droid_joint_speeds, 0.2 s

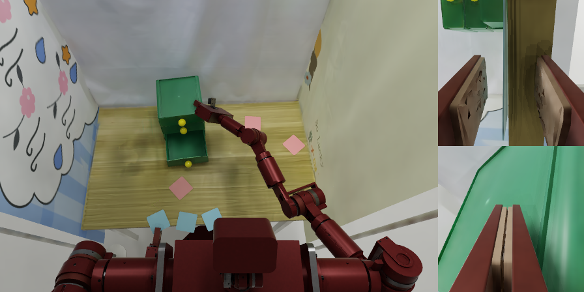R joints 151 -115 -91 -26 41 29 -5, 651 128 232, 66 68 -31, 30 -62 -73, 0. L joints 126 96 -64 -65 -16 -62 118, 176 288 -2, 100 -8 0, 0 0 -100, 24. Camera -1 53 1313, 40 -1 -92, 0 -100 1

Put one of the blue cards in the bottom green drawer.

[0.00, 0.00, 0.00, 0.00, 0.00, 0.00, 0.00, 1.00, 0.00, 0.01, -0.01, 0.00, 0.01, -0.01, 0.00, 1.00]
